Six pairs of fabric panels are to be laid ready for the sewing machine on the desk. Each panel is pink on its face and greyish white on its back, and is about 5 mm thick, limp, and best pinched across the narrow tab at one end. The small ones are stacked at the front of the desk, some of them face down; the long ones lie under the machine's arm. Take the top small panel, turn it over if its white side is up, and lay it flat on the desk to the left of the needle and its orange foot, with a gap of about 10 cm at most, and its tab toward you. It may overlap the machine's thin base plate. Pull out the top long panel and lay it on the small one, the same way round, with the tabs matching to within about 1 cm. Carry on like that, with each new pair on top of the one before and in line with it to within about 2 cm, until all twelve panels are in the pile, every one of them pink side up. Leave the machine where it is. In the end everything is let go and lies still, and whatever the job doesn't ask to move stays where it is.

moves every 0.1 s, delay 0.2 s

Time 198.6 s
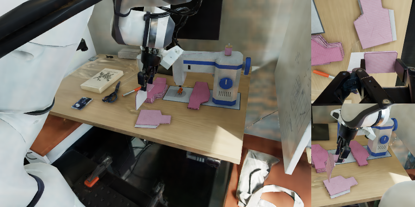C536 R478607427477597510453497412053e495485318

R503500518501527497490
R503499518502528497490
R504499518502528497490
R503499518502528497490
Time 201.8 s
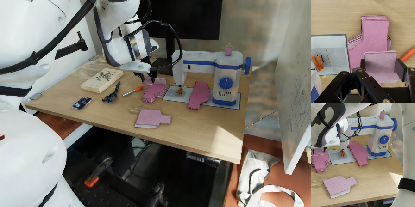C536 R476627467509597523407500536053e466496358

R498528487
R500525489
R500524489
R499523490
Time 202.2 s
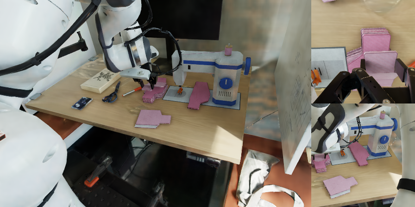C536 R475633464507597521407499536053e467498360

R499523490
R499522490
R499522490500499499490
R499520491
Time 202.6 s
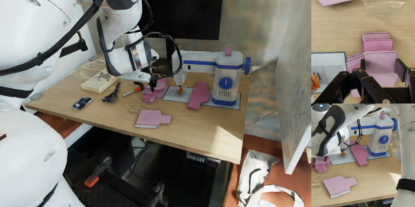C536 R474636463507597521407499536053e467500361

R499517492
R500515493
R501513494
R501513494
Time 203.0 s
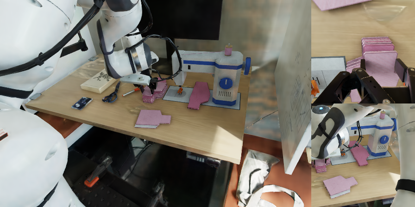C536 R474638462508598520407500536053e467501361

R501513494
R501512494
R500511495
R500508496
R500503498
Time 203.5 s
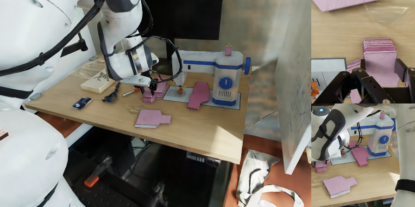C536 R474640461508597521406500535053e467501362

hold
hold
hold
R500498499500500500536
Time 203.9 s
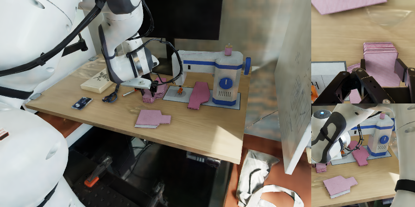C536 R474641461508597521406500535053e467502362

R500498499500500500536
R500497499500500500535
R500497500500500500526
R502482491500500500516
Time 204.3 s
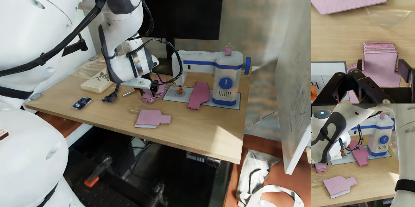C536 R474641461508597521406500535067e467502362

R505468483500500500506
R517468475
R529472469
R536480466
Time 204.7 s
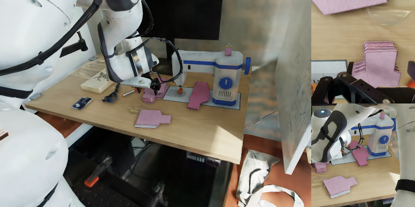C536 R475638460509597522406500535088e467500360

R528488473
R527493475500497502500
R528495477500496502500
R532495477500496502500
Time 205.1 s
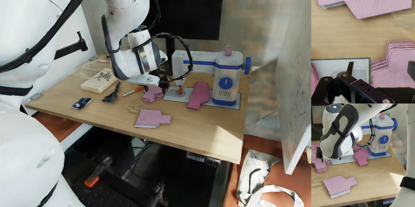C536 R487633451510597521407501537088e471494354

R525495482501497501500
R528496484501497501500
R530498485501497501500
R536500485500497501500
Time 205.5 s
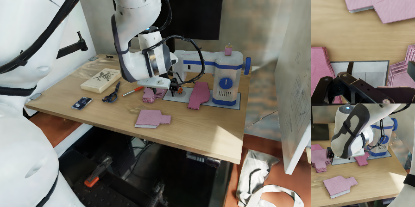C536 R498634446510597522407501536088e476493351

R529499488501497502500
R531503491501498502500
R532507494501498503500
R536511496501497503500
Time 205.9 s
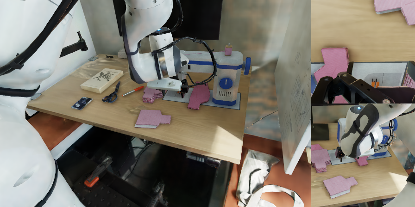C536 R509634441511597522407503536088e481493348

R530510501502497503500
R531513503502498502500
R530514505502498502500
R528514507502498502500
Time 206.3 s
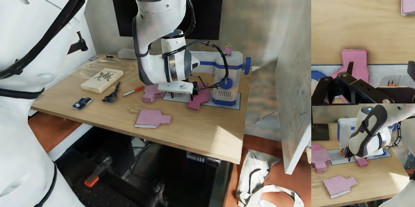C536 R518636437511597522407502536088e485495345

R526513507502498502500
R521510508502498502500
R514511509501498503500
R509511510501498503500
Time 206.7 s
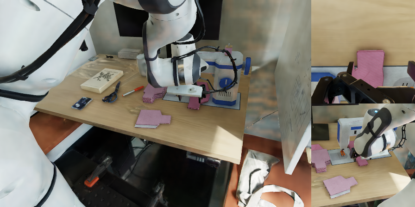C536 R527640436511597522407503536088e489499345

R506512511501498503500
R505512510501498502500
R505512509501498502500
R505511509
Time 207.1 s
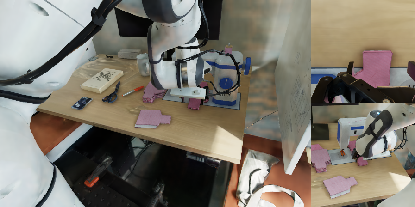C536 R528642437511597523407502535088e491502345

R506511509
R506508509
R505505508
R505503508
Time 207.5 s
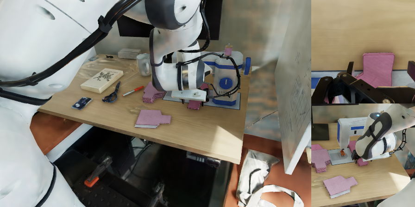C536 R529645437510597522406501535088e492505346

R504502507
R504501507
R503502506
R502502505
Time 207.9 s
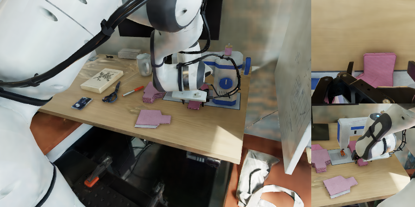C536 R529646438510597523406501535088e493506346

R501502504
R500501502
hold
hold
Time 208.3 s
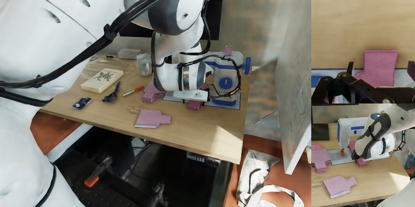C536 R530646440509597524406500534088e493507346

R500499498
R499499498
R499499498
R499499498
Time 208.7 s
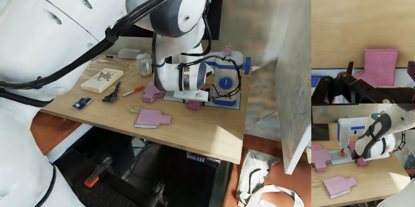C536 R530646440509597524406500534088e494508346

hold
hold
hold
hold
